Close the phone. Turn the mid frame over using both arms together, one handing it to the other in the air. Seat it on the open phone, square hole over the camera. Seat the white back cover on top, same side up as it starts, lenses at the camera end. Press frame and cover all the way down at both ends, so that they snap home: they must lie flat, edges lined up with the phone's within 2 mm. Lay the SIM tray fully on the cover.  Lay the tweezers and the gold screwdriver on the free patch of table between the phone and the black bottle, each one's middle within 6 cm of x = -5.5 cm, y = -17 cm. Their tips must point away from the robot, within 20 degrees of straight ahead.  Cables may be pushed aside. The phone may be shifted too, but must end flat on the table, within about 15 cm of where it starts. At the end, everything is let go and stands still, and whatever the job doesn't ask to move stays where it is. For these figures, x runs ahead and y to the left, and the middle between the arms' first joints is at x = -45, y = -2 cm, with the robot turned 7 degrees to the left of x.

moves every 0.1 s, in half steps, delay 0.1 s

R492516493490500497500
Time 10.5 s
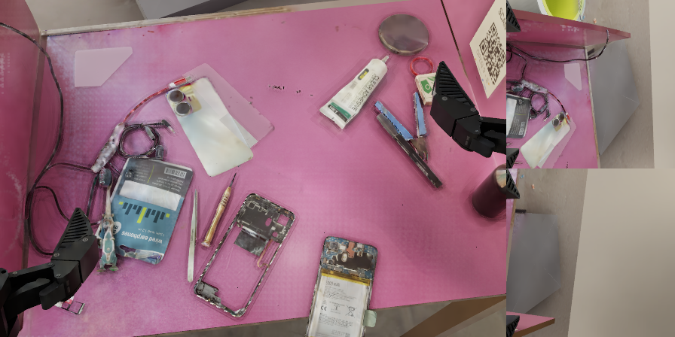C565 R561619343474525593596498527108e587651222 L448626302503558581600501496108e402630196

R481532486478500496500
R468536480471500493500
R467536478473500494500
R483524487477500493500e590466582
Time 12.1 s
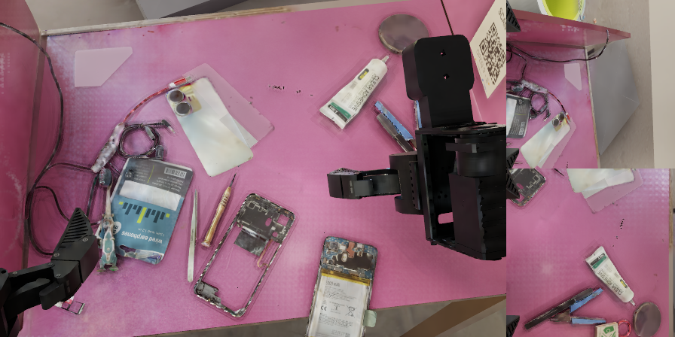C565 R540654320489590542599504515108e622613266 L448626302503558581600501496108e402630196

R486526462482510497500
R483530447477516499500
R485526454482512499500e489464530
R485524452482514497500e485466529
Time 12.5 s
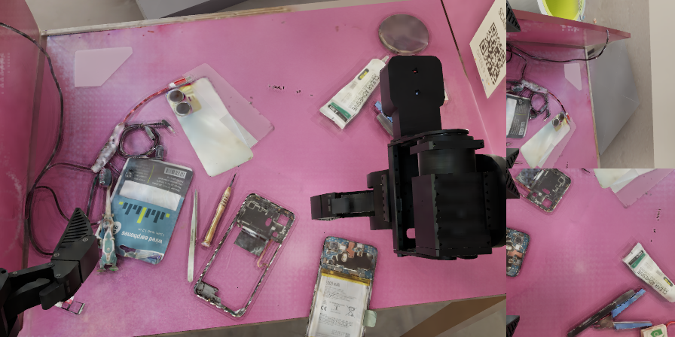C565 R537661311494595529600505505108e621605272 L448626302503558581600501496108e402630196

R483526445480520498500
R484522449484516497500
R485524447484516499500e479486521
R482526440481518501500
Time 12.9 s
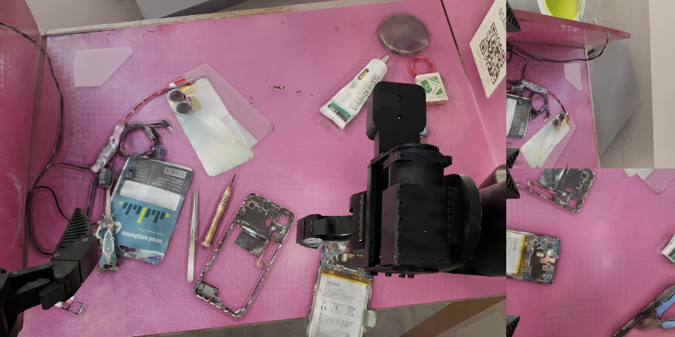C565 R534666301498599517600504491108e618602277 L448626302503558581600501496108e402630196

R484524449484514499500
R486526456485512500500e481496515
R491526462488512498500e483492516
R493522469490510499500
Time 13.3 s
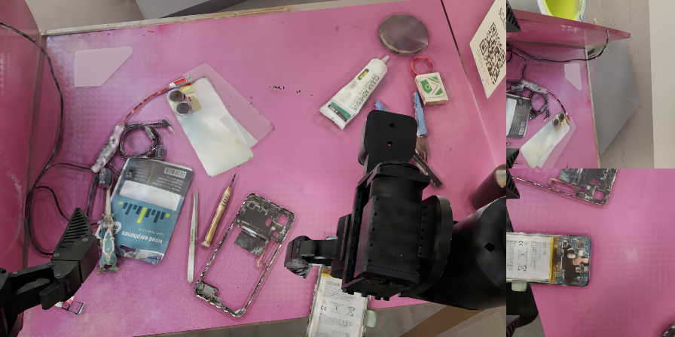C565 R531671291499600506598502480108e614602280 L448626302503558581600501496108e402630196

R491518474492506500500
R494516479492506500500
R498518487496504499500e492478514
R500518494e493468517
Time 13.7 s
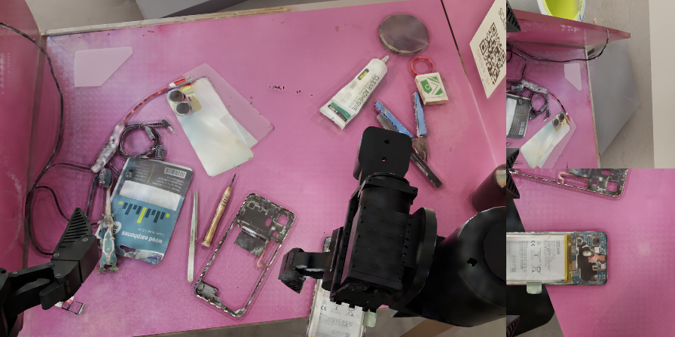C565 R529674287499600501597501474108e612602281 L448626302503558581600501496108e402630196

R504512501
R500514500
R500516500
R501514498e492474512
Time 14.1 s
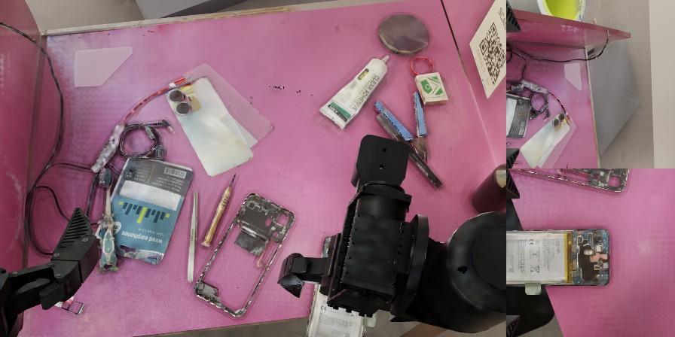C565 R530677287499600501597501474108e611598283 L448626302503558581600501496108e402630196

R501508496e494472513
R503498503
hold
hold
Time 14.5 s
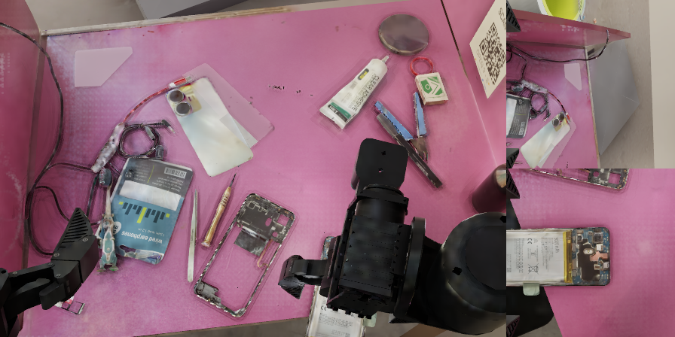C565 R530678287500600501597501474108e610596284 L448626302503558581600501496108e402630196

hold
R502514509498500501493
R506530521498500501493
R515542532498500499485
R516546530499500498487e499494502
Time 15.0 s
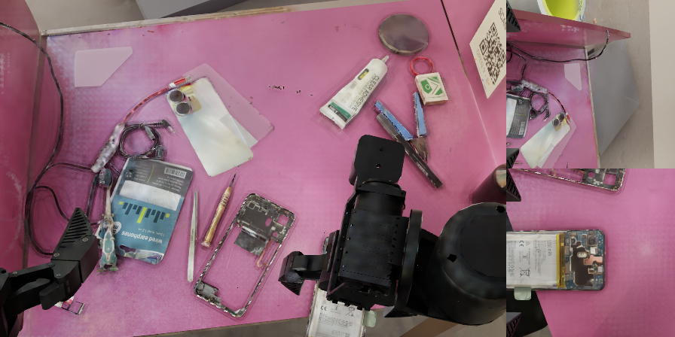C565 R530683290498600500597502475101e610596284 L448626302503558581600501496108e402630196

R513532519499502498491e496490505
R509522513501500498495
R505522512
R504528507
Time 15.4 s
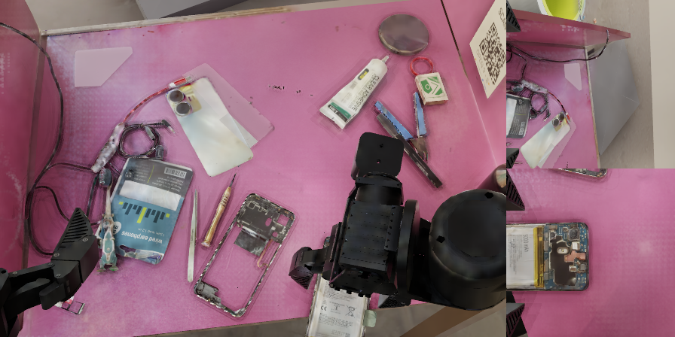C565 R532688293499600500597501474091e610595284 L448626302503558581600501496108e402630196

R502528499
R501520496
R501510496498500499494
R500504500500500500494
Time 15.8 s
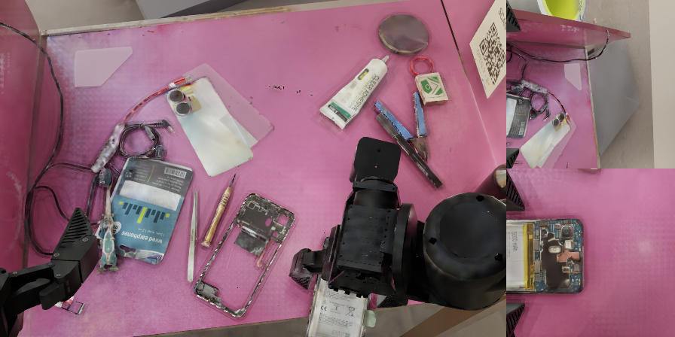C565 R532692294499600500597501474090e609597284 L448626302503558581600501496108e402630196

R501502498500498500490
R501502498500498500493
R501502498500500500493
hold
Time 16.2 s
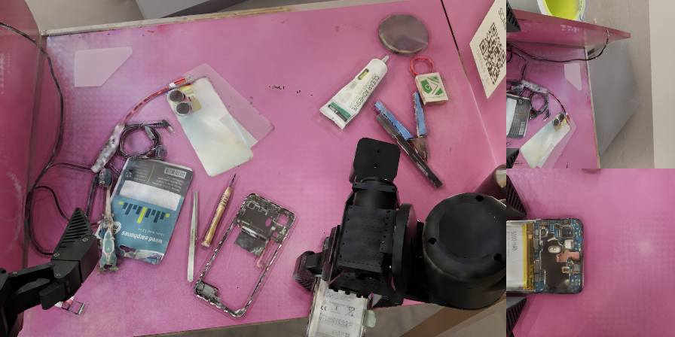C565 R532692294499600500597501475081e609597284 L448626302503558581600501496108e402630196

R500502500500500500494e497490503
Re496490505
R500502500500500500493
R500502500500500500494
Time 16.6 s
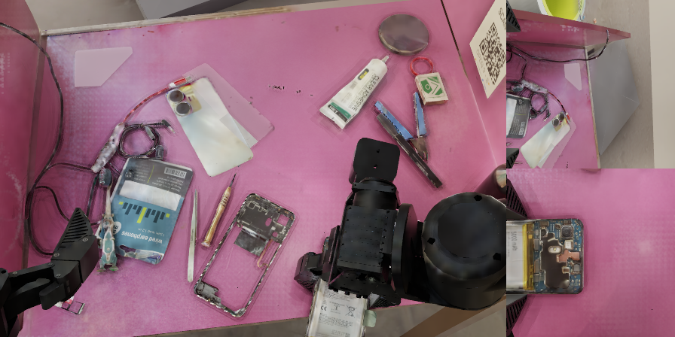C565 R532692294499600500597501475076e609596285 L448626302503558581600501496108e402630196

R500502500500500500488
R500504500500500500488
R501504498500500500489
hold
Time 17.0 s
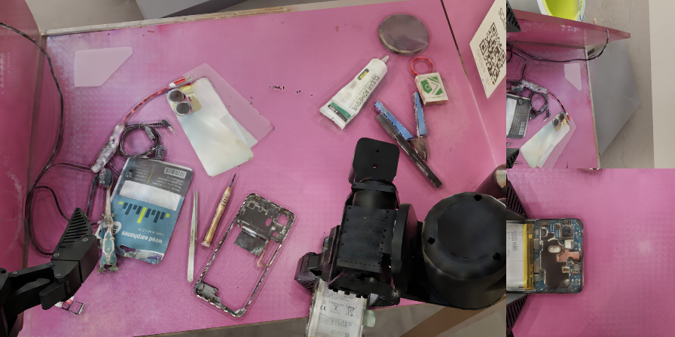C565 R532692294499600500597501475075e609596285 L448626302503558581600501496108e402630196

hold
R500496500
R500488500
R500482500
R501478502
R503484505
R501492504
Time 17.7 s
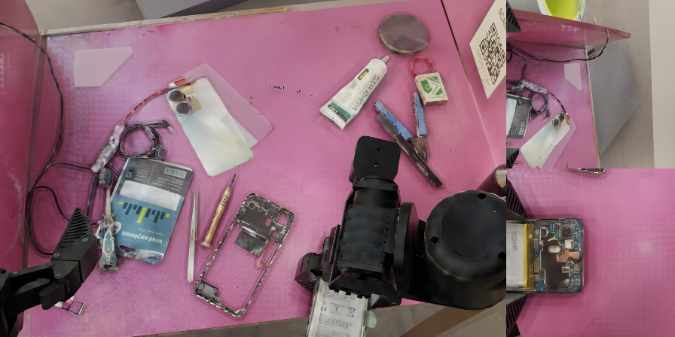C565 R532690293499600500597501475075e609595285 L448626302503558581600501496108e402630196

R501496504
R501496502
R501496502
R501496502
R501496502
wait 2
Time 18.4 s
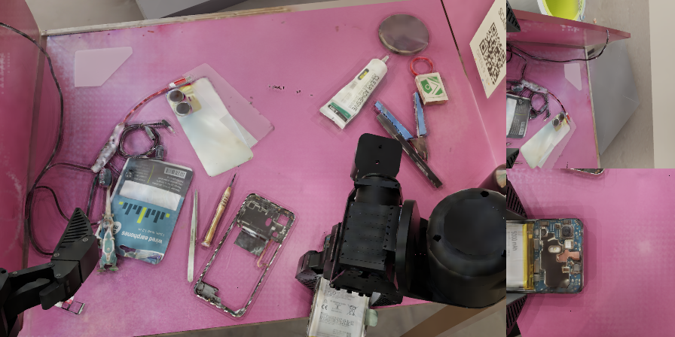C565 R532689293499600500597501475075e609594285 L448626302503558581600501496108e402630196

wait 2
R499500516
R498500533
R495500557
R495498565
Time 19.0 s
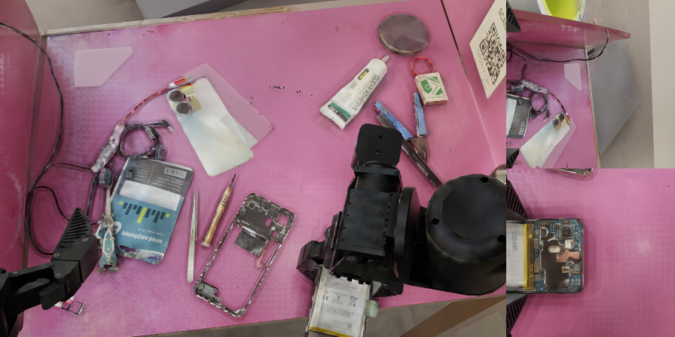C565 R532689299500600499597500475075e608593286 L448626302503558581600501496108e402630196

R495498572
R493498571499502502490e486508506
R495506553e487516502
R496518532
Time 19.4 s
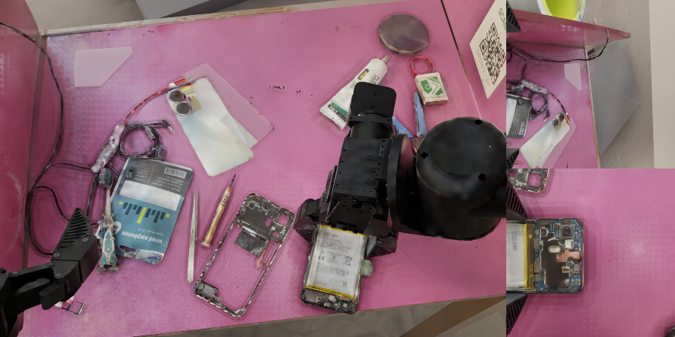C565 R532689311499600500597501474075e606593287 L448626302503558581600501496108e402630196

R497524510
R497522503
R497516497500498500514
R497510495500498500514
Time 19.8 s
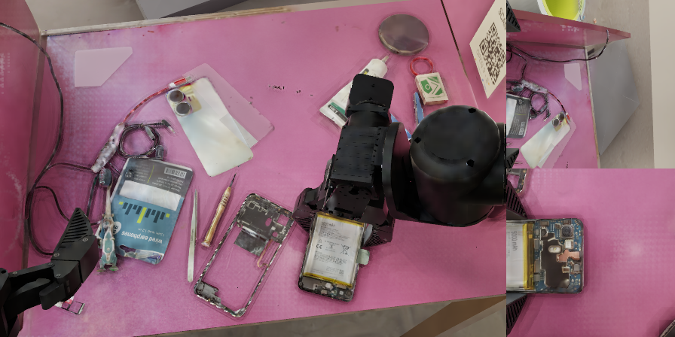C565 R532692314499600500596501473075e605595287 L448626302503558581600501496108e402630196

R497504497500498500512
R499504496500500500505
R499504496
R499504496
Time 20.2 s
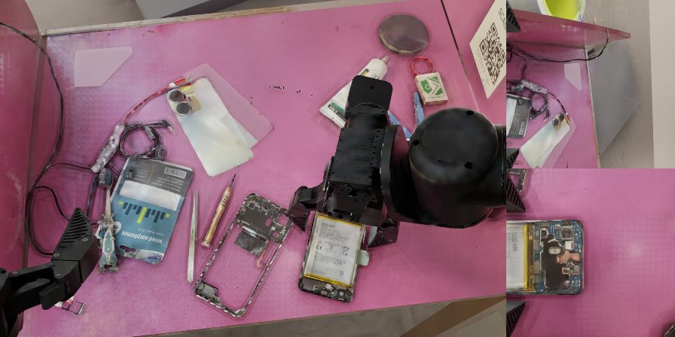C565 R531692314499600500596501474088e605595287 L448626302503558581600501496108e402630196

R501504498
hold
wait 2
R500482500
R500464500
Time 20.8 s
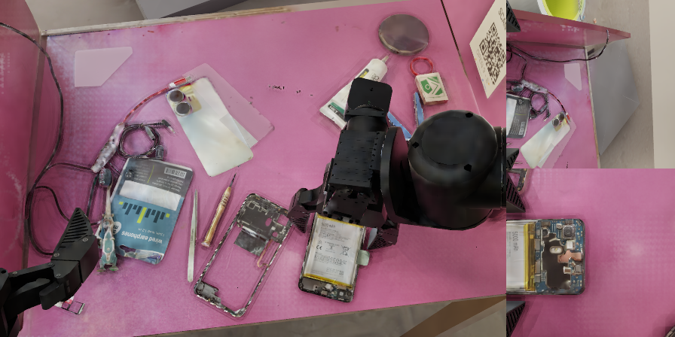C565 R532692314499600500597501474088e604595287 L448626302503558581600501496108e402630196

R478444504500502500494
R454438507502504501494e478498510
R432450504502502501483e457508516
R425468500499504502486
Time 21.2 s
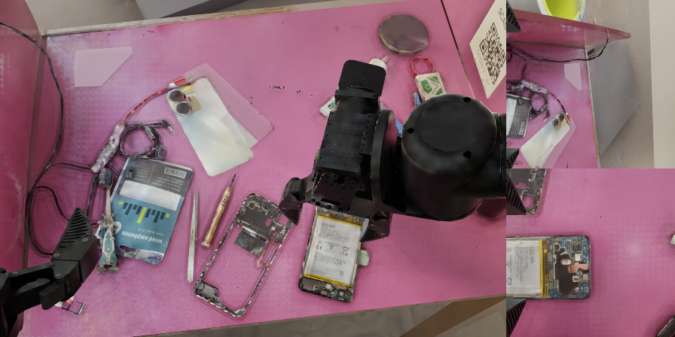C565 R526683314500600500596500472082e602594289 L448626302503558581600501496108e402630196

R425478498499504502490
R454484501
R454484501500502500487
R443480504501506498488
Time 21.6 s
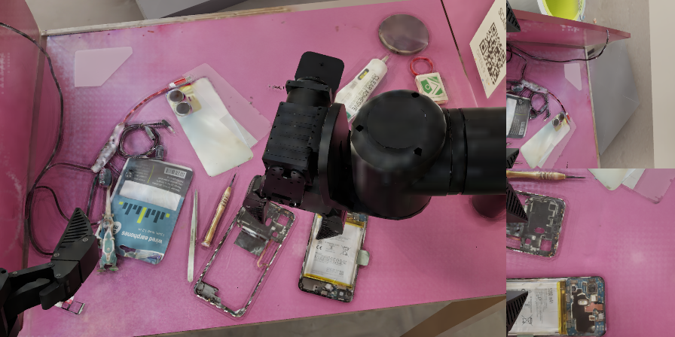C565 R514679314499600500596501470069e592595291 L448626302503558581600501496108e402630196

R424474502500504500490
R452482500
R453482503500504500488
R445480502500506500489
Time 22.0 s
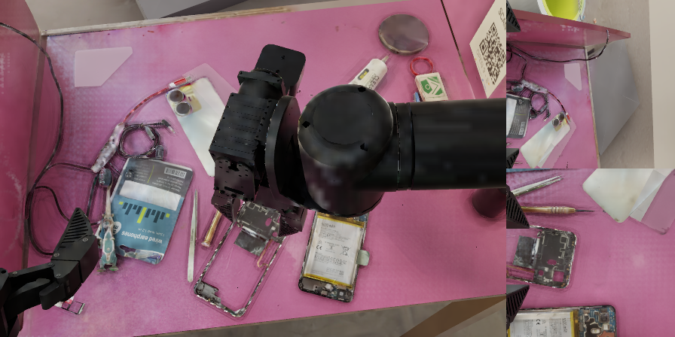C565 R503676314499600500595500468058e582595293 L448626302503558581600501496108e402630196

R435476501501504502491
R458482502
R466492502500502500486
R468498503501502498486
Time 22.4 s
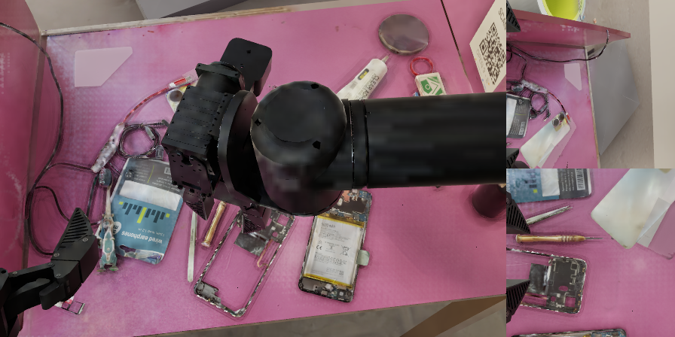C565 R493673314499600500594501466047e573594294 L448626302503558581600501496108e402630196

R468498501500502500490
R475498501e475512494
R487498502e485512495
R493506496498502499485
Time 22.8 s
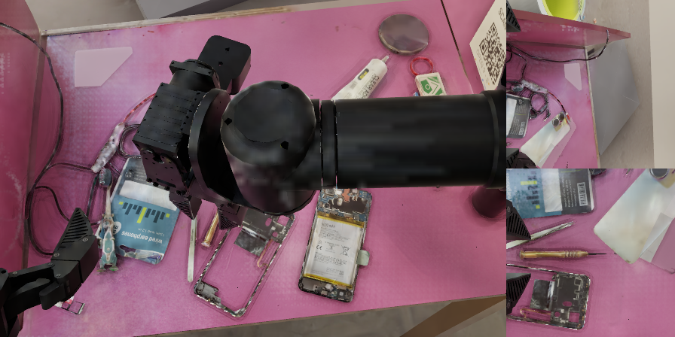C565 R487673314499600500594501465035e568595293 L448626302503558581600501496108e402630196

R499512498498502499485
R500514500500500500489
R502516501
R500516500
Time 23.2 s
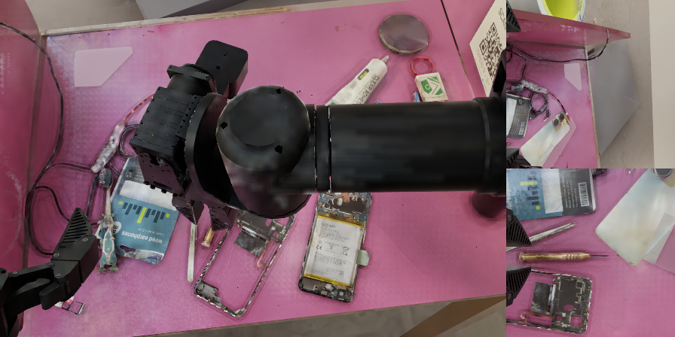C565 R487675314499600500593501464021e567597293 L448626302503558581600501496108e402630196

R500512500
R501504498
hold
hold
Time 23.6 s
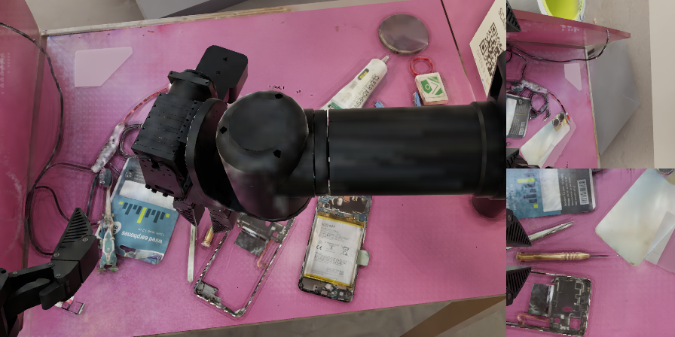C565 R487677314499600500593501464021e566598293 L448626302503558581600501496108e402630196

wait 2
R505512512
R508526521
R511534524499500498500
R511534520
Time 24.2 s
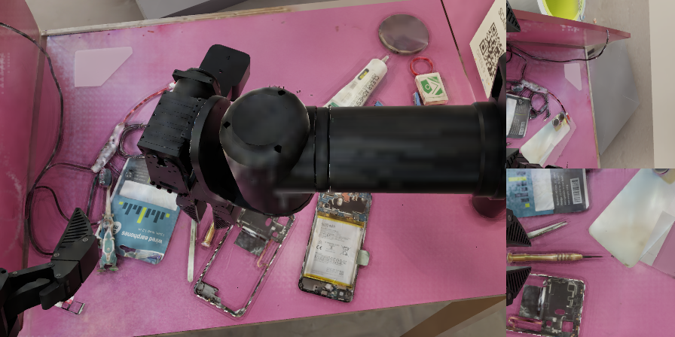C565 R488680317499600500593501464021e566598292 L448626302503558581600501496108e402630196

R504532514
R502532507501498498500
R500532500
R501530498e497524491
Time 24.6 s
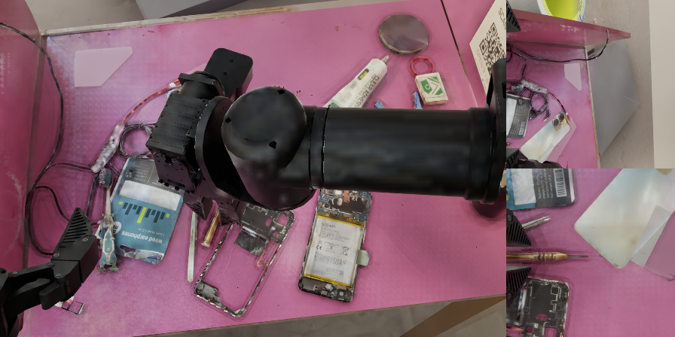C565 R489686320500600500594500465021e565601292 L448626302503558581600501496108e402630196

R501518498e500520494
R497508495
R496500499499500502492
R498500499499500502492
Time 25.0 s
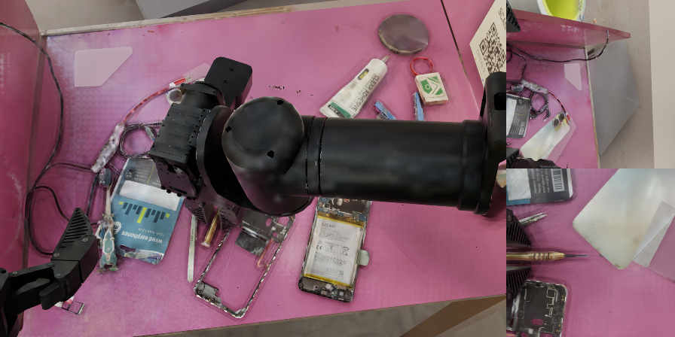C565 R489690319500600500594500465020e564603290 L448626302503558581600501496108e402630196

R500500500500500500492
R500500500500500500495
hold
hold
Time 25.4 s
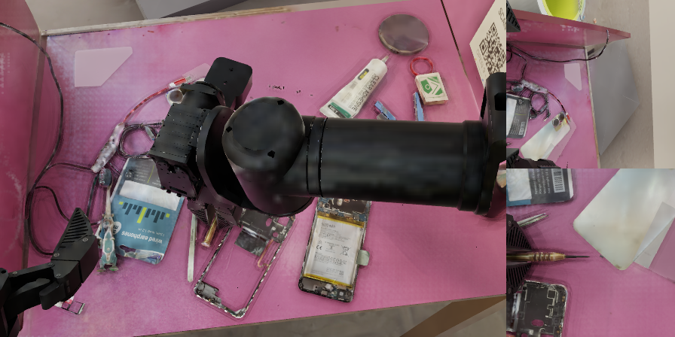C565 R489690319500600500594500465011e564603290 L448626302503558581600501496108e402630196

hold
hold
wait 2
R500486500500500500489
R500470500500500500489
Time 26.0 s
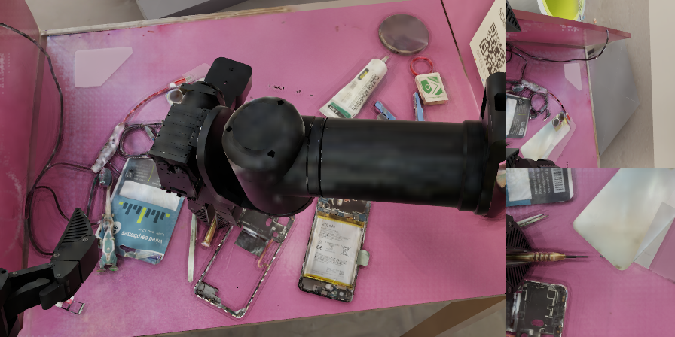C565 R489689319500600500594500465010e564603291 L448626302503558581600501496108e402630196

R499462504500500500492
R500460506500500500492
R501476504500502500492
R501490504
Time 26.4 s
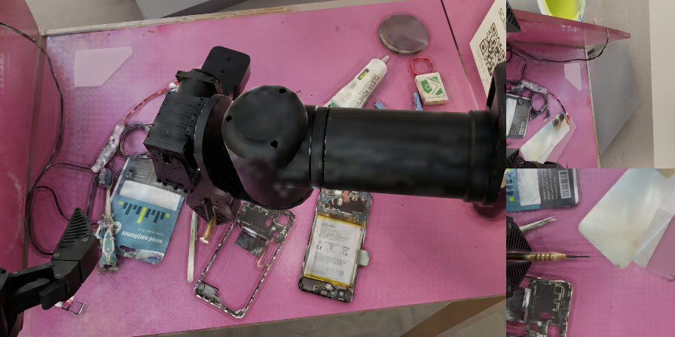C565 R489683319500600500594500466009e565601291 L448626302503558581600501496108e402630196

hold
hold
R520494498
R539490495
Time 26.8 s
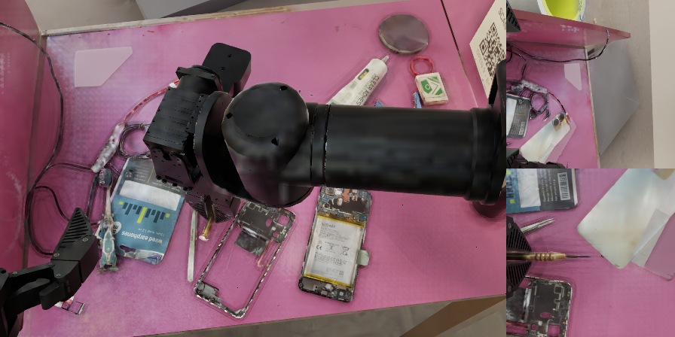C565 R489683319500600500594500465009e567601292 L448626302503558581600501496108e402630196

R558488495502498501492
R569488494502496501492
R561492493
R561496493500494500492
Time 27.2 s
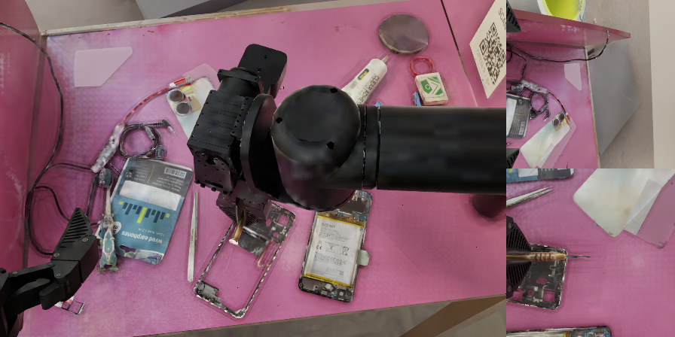C565 R500681317500600500594500467009e578600292 L448626302503558581600501496108e402630196

R567498491500488500492
R576500492502488501492
R549500496502492501492
R550500494500492500492
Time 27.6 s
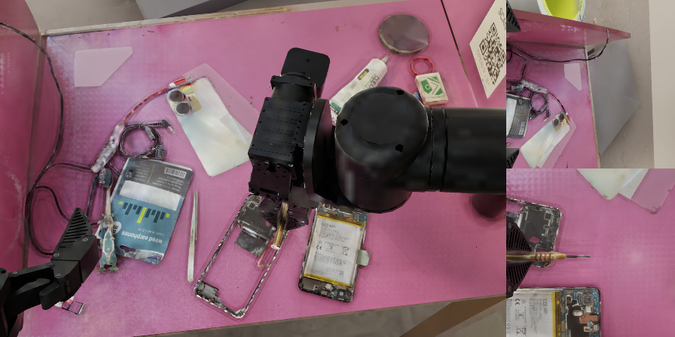C565 R513681315500600500596500473009e591598291 L448626302503558581600501496108e402630196

R559498491500490500492e558478488
R576500492502490501492e568474483
R550500494502492501492
R552500495500492500492
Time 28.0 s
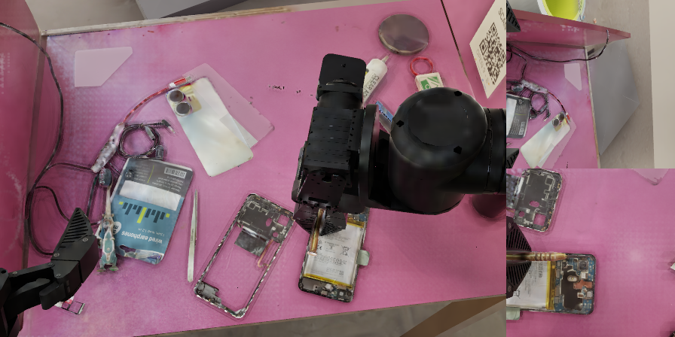C565 R525681314499600500598501479009e602595288 L448626302503558581600501496108e402630196

R561500491500488500492
R577500494500488500492
R550500494500492500492
R549500496502494501492
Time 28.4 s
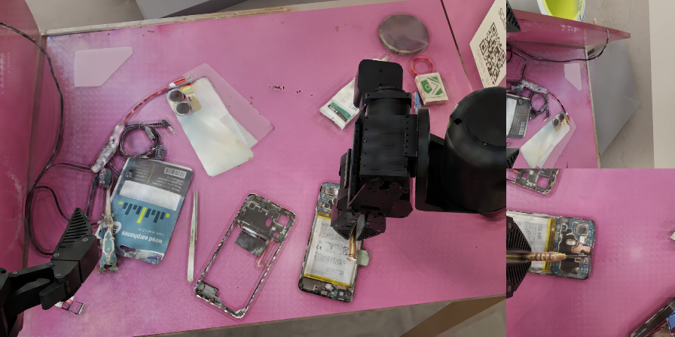C565 R537681312500600500599500486009e612593284 L448626302503558581600501496108e402630196

R559500491502490501492
R576500490500488500492
R550498494500492500492
R549502496502494501492
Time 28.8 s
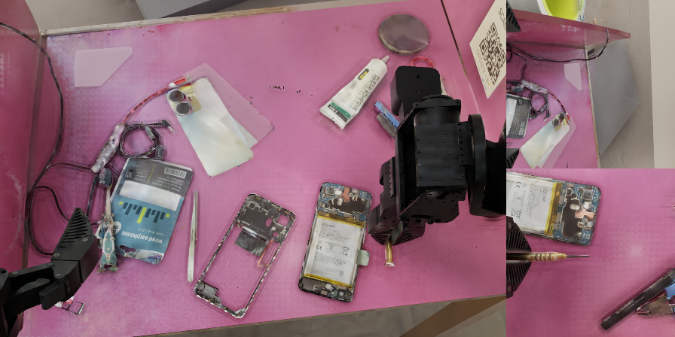C565 R548681310499600500600501493009e621590278 L448626302503558581600501496108e402630196

R559506491502490501492
R561508491501492498492
R535524496
R515540498500496500492
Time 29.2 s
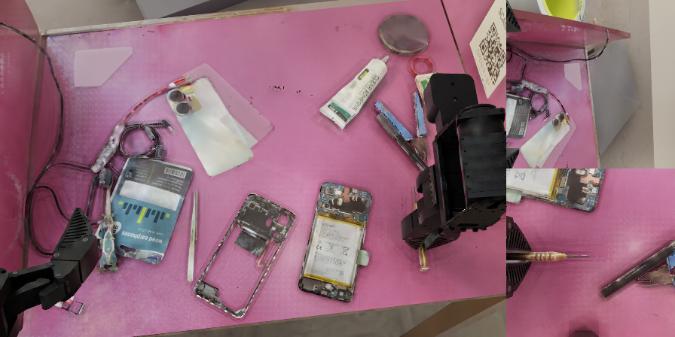C565 R558682309499600501600501499009e627589273 L448626302503558581600501496108e402630196

R510542495
R504532495
R499518498499500502514
R499508498499500502512
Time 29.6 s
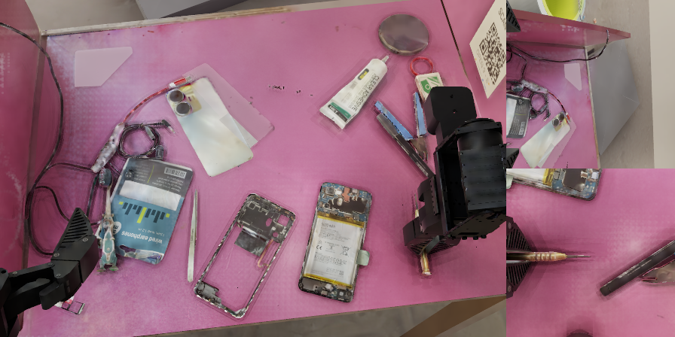C565 R560688309499600501600501500009e627590272 L448626302503558581600501496108e402630196

R500502500500500500510
hold
hold
hold
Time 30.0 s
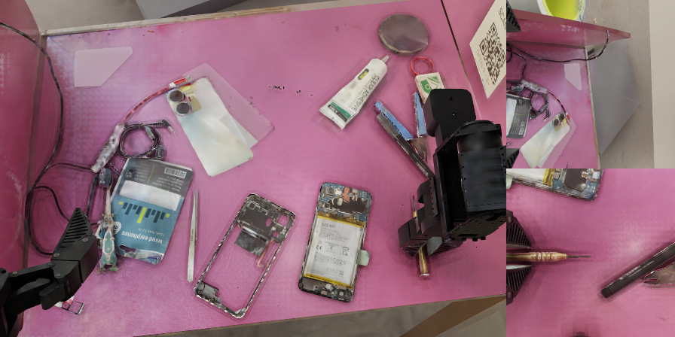C565 R560689309499600501600501500019e627590272 L448626302503558581600501496108e402630196

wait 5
R500482500
R500464500
R480444502
R464436502
R439456502
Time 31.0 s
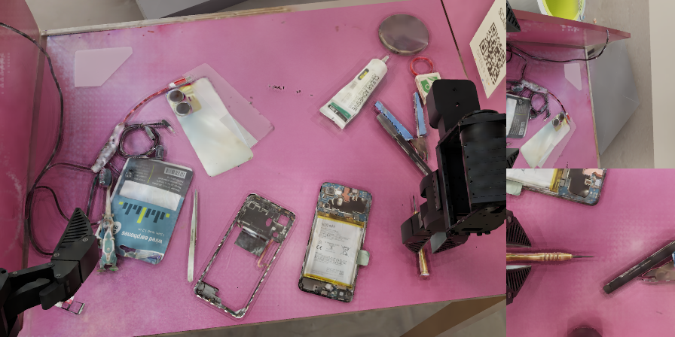C565 R559682308500600500600500499019e627589273 L448626302503558581600501496108e402630196

R424480502501498504500
R420492497
R424494496
R424496496499500504500
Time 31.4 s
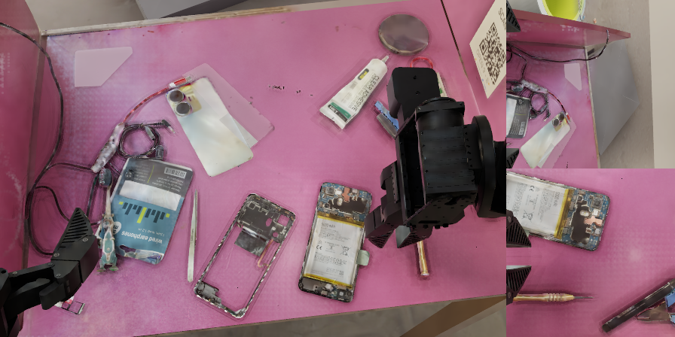C565 R543678308499600501600501500019e619590280 L448626302503558581600501496108e402630196

R424496496
R424496496
R422494495501500502500
R422494495
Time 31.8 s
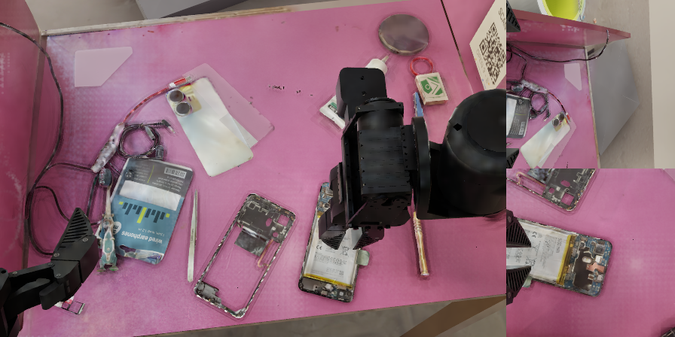C565 R530677308497600501600503499019e609592285 L448626302503558581600501496108e402630196

R424494496
R422496495499500504500
R424496496
R424496496
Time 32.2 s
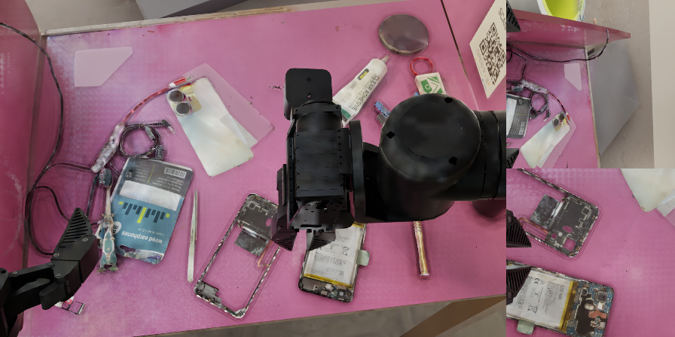C565 R515677307496600501600504499019e598594290 L448626302503558581600501496108e402630196

R422494495499500502500
R424494496
R424494496499500504500
R424496496
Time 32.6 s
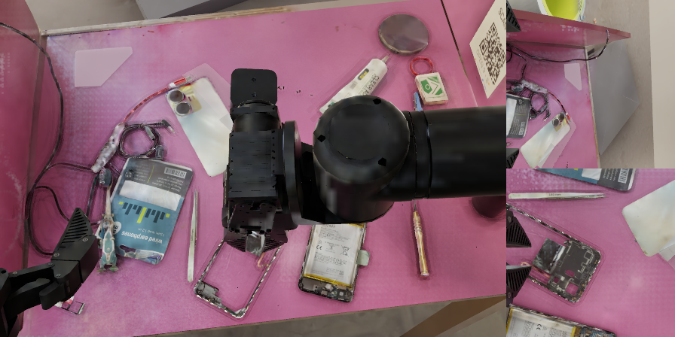C565 R500676306495600501600505499019e585595293 L448626302503558581600501496108e402630196

R428496495
R453496496
R465502498501500502500
R466508500
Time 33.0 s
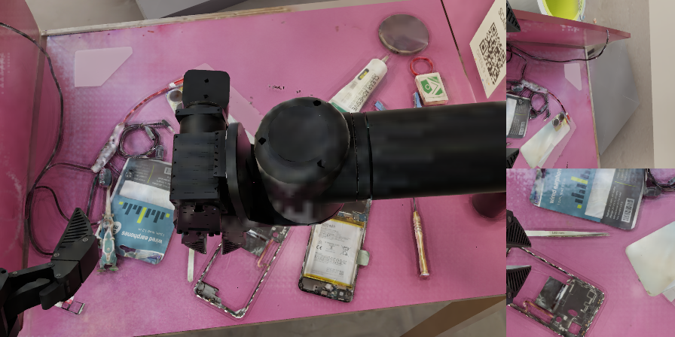C565 R489675306493600501600507499019e574596294 L448626302503558581600501496108e402630196

R464510495
R470508497
R477506499
R485508500
